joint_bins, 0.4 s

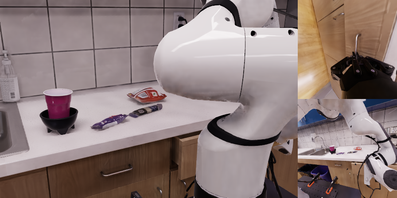R joints -39 50 -18 -116 112 128 -65, 408 -433 63, 74 2 -67, 67 1 74, 9. Camera -309 310 568, 85 -44 -29, -46 -89 0

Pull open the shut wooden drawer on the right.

129 120 115 113 109 135 132 0
